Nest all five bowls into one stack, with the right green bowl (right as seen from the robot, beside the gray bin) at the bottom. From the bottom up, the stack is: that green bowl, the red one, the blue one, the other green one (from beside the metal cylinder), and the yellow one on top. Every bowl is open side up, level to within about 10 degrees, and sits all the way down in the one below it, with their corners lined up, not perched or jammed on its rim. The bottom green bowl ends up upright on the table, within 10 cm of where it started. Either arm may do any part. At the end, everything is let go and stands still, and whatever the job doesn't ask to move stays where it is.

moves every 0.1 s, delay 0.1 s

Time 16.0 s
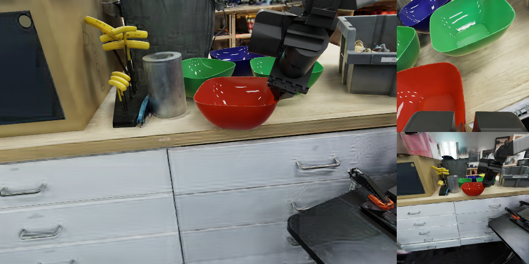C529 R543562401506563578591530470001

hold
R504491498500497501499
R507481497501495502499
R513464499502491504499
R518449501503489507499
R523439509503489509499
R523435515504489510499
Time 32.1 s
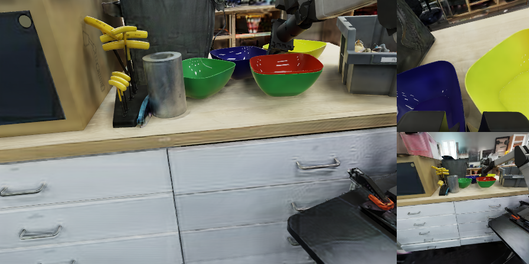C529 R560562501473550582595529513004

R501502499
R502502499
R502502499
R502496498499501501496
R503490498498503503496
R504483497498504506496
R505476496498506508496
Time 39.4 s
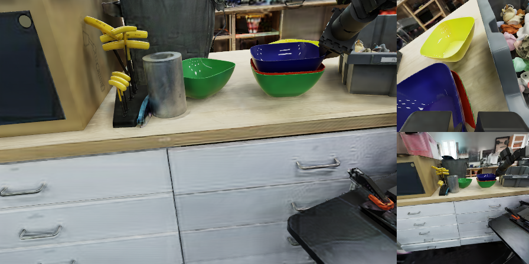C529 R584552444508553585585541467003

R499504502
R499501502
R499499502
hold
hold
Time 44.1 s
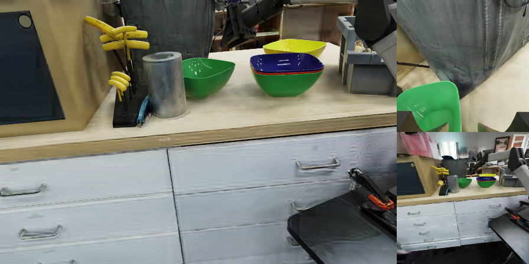C529 R520549481428547551567529568043

R489525497497496497500
R489524500498497498500
R490520502
R491514504
R494509504
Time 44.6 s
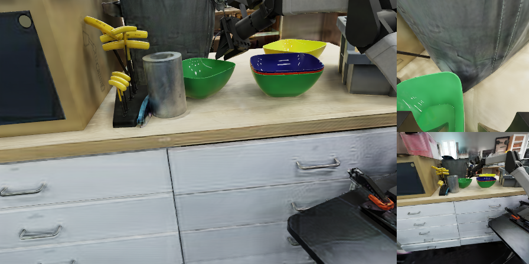C529 R516557479427550547566530569043

R495508504
R495508505
R494509505
R494511505
R494510504
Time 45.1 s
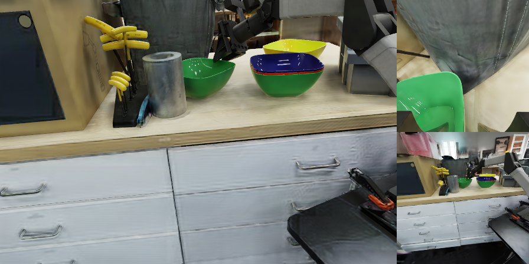C529 R514560480427550547565529570043

R496506504
R498503504
R499501504
R500500505
R500501504
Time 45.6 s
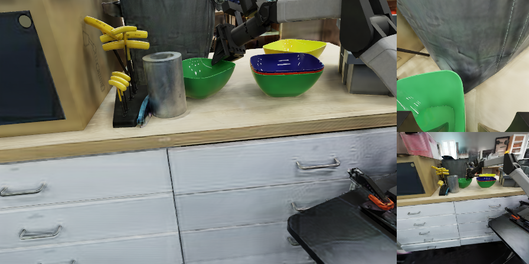C529 R513561480427550547565529570043

R500501504
R501503503
R501504502
R502504501
R502503500
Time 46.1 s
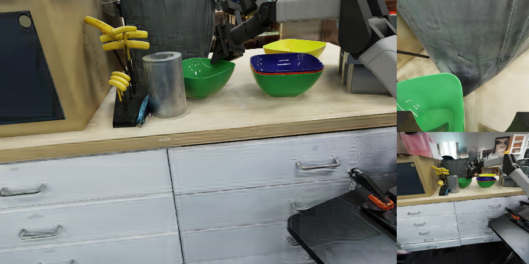C529 R512561481427549547565529570043

R502502499
R502501499
R502501499
R502501499
hold
hold
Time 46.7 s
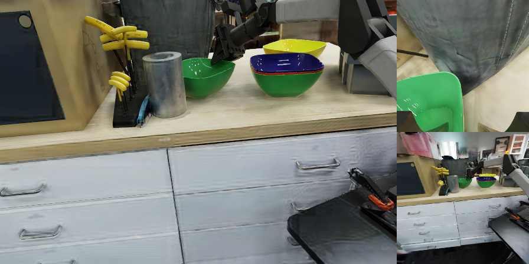C529 R512561481427550547565529570043

hold
R501499500500500500460
R501499500500500500460
R500499500500500500471
R500499500500500500493
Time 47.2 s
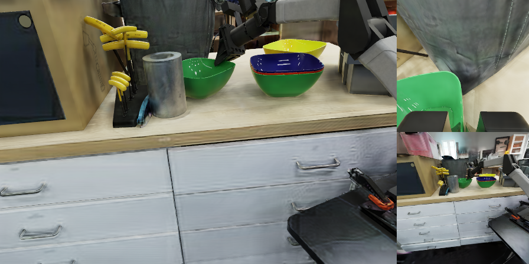C529 R512561481427550547565529570001

hold
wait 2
R504492500499503499499
R508483500498505499499
R513473500497507500499
R516467500497508501499
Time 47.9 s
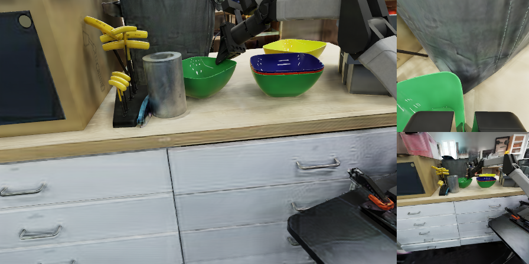C529 R514559481429552548568528568001

R520461497496510503499
R525452496496513504499
R533440493496517507499
R537424490498520509499
R527428491502515510499
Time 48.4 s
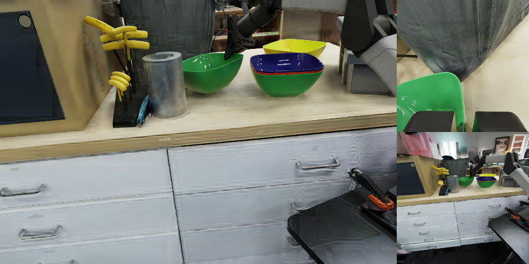C529 R523553480439558553578531555001

R531430486503517511499
R535441482501519511499
R540455480499521510499
R540455485501521511499
R538456488504520511499
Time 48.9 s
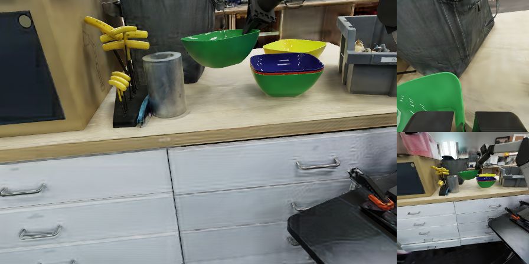C529 R538537472450558564586535536001

R538459489506519511499
R538464488507518510499
R539467487507517510499
R540470487508517509499
R540473488509516509499
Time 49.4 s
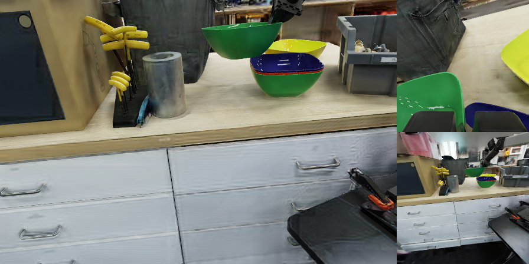C529 R554532465463557573591537518001

R540475488509516508499
R526475494509512508499
R526478494509512507499
R527483493509512506499
R532488489508512506499
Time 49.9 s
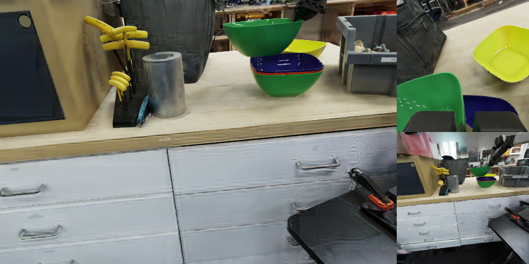C529 R568532460475555579593536505001

R528485493508511506499
R522483496509510506499
R516483498509508505499
R513486498509507505499
R512487499508506505499
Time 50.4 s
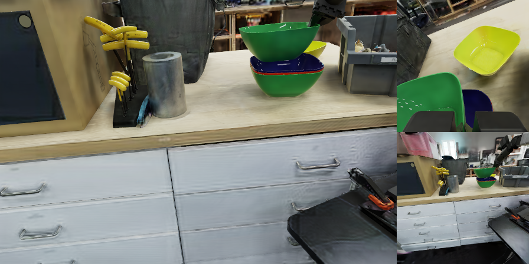C529 R578535455485555582594533495001

R511485500508506505499
R509483501508505505499
R507483501509504505499
R507484500509504506499
R507485500508504505499
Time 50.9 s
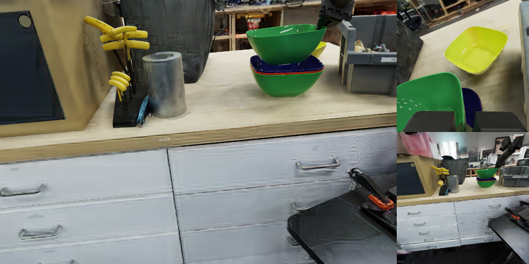C529 R582536454490555583594531491001

R505484501508504505499
R502482503508503506499
R500483503508502506499
R499482503508502506499
R499483503508502506499
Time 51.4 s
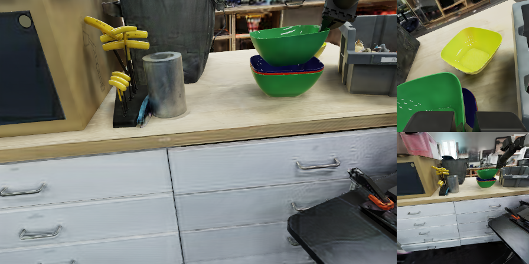C529 R584537453492555583595531489001

R499482503508501506499
R499483503507501506499
R498486504506501505499
R497493503503500503499
R497499502
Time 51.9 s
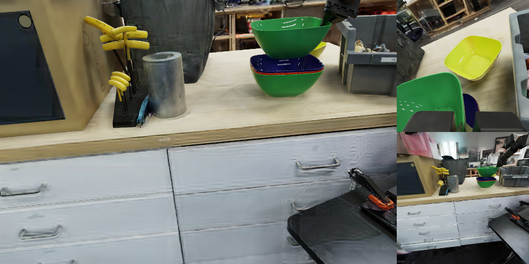C529 R584531454491548587593536489001

R498503500
R499504500
R499504500
R499504500
R499504500
R499504500
R499504500
R499504500
R500504500
R500503500
R500502499
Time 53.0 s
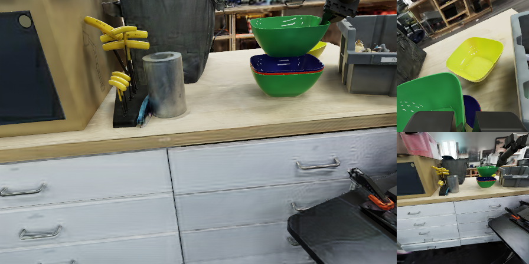C529 R584531455491548587592537490001

hold
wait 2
R501513499
R501526498499501500499
R501534498
R500527500501501501499
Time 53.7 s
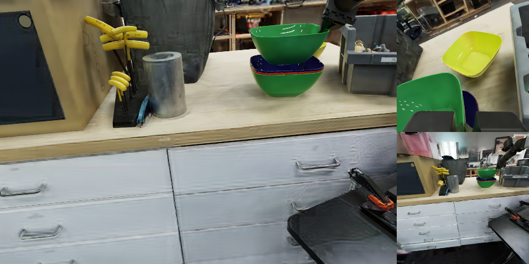C529 R585542453492554584593534487001

R500511504505501502499
R498494508508501504499
R498493507508501504499
R498494506507501503499
R498497504506501503499
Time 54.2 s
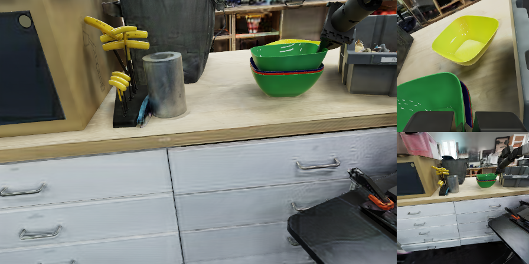C529 R585550453492555583593533487001

R499496504506501503499
R499495504506501503499
R499496503505501502499
R499497503505501502499
R500498503505501502499
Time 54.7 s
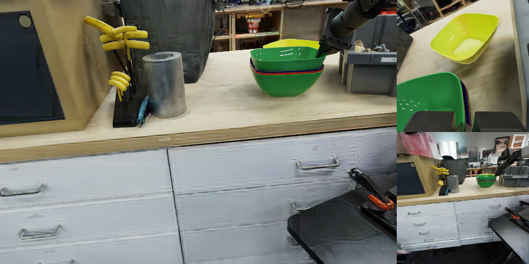C529 R585553453492554584593534487001

R500496502504501502499
R500493502504501502499
R500491502504501502499
R500492502504501502499
R500492501503501502499
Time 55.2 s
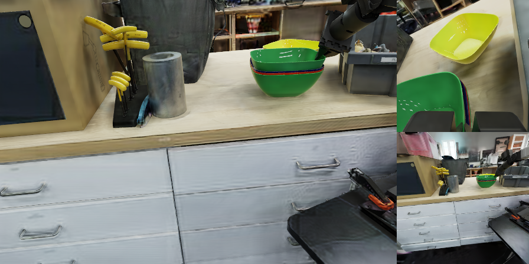C529 R585554453492553584593535487001

R500492501503501502499
R501492501503501501499
R501492501503501501499
R500493501
R500495501
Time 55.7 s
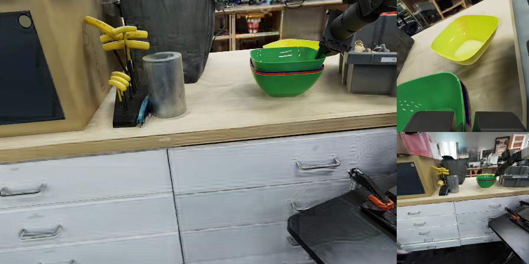C529 R585553454491551585592536488001

R500498501
hold
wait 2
R501501500500500500514
R501501500500500500514
R500501500500500500513
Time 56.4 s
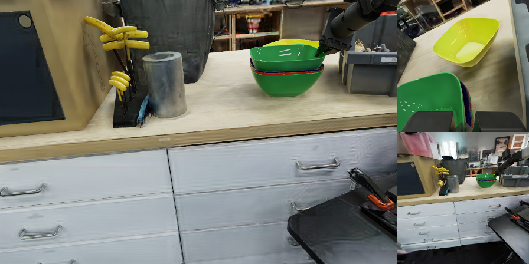C529 R584551454491549587592538488017

R500504498
R501506498
R501507498497500498500
R501506498497500498500
R504499492
R506491487
R508483484498499497500
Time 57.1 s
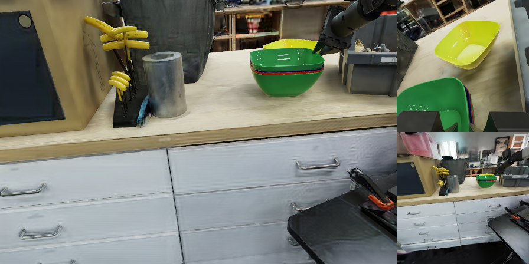C529 R584551454491549586592538488016

R508475485500497497500
R502473497502492493500
R497476507503487488500
R491483521503483484508
R487492532502481481508
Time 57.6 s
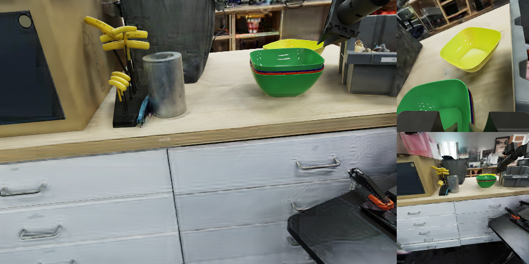C529 R585542452489547587594533494017

R484500539501480481515
R483502540502480481508
R486500531502483485506
R486498532503484486508
R485497536504483486508
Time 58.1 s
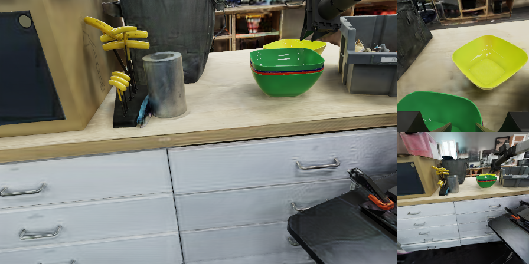C529 R579543466480549585598512516036

R486498534504485488505
R486503536503484487500
R486505537503484486500
R487502535503485488500
R487506535503484487500
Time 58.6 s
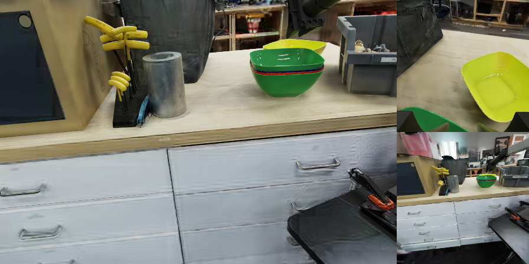C529 R573542481472547583594498533042

R487509535503483486500
R488509531503485487500
R488515532503484486500
R488519532503483485500
R490515528503485487500
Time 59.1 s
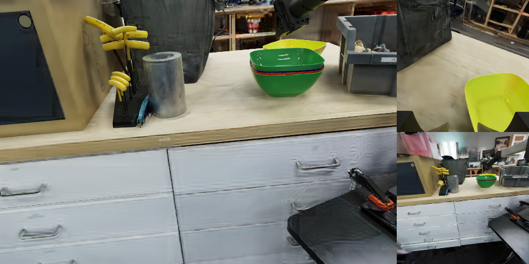C529 R568544493465547581587484546042

R491523527503486488500
R492528525502486488500
R494522521502489491500
R495525519501492493500
R496525515499495496500
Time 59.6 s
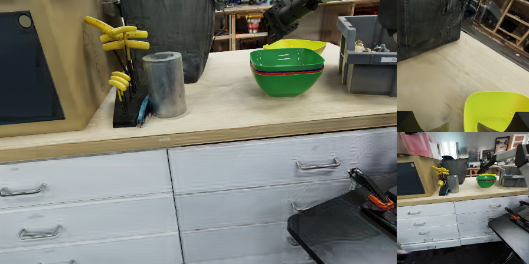C529 R565552503459549577577472558042

R496520515500497497500
R497519515
R498517514
R498513514
R498509512
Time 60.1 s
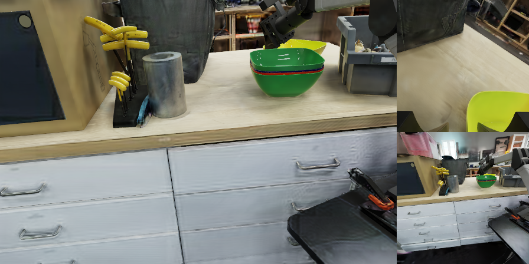C529 R564559507459551576575472559042

R498507512
R498506512
R498507513503498500500
R498510513
R498510512
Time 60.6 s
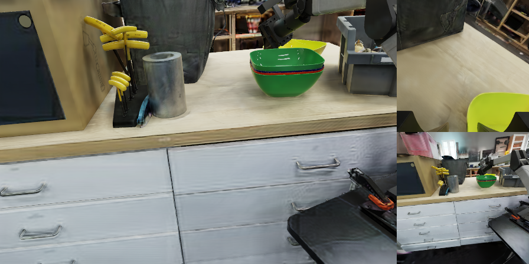C529 R563561509459550576575471559042

R499508511
R499505509
R500501508
R499500508
R499500508
